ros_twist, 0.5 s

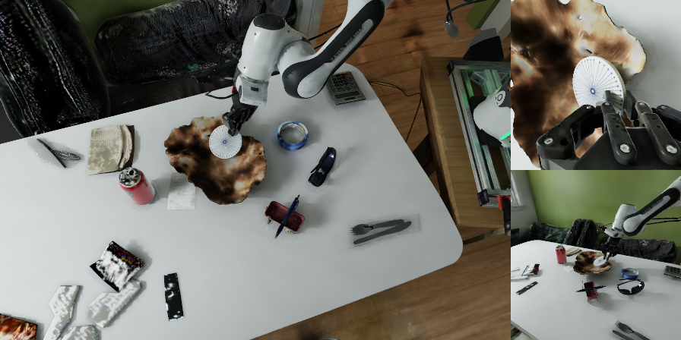R 775 72 59, 28 22 -94, -58 -74 -34, 22. Camera 674 623 881, 3 -46 -89, -100 -7 0

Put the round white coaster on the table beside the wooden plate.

twist: {linear: {x: 0.025, y: 0.040, z: 0.065}, angular: {x: 0.00, y: 0.01, z: 0.00}}
gripper: {position: 0.000}
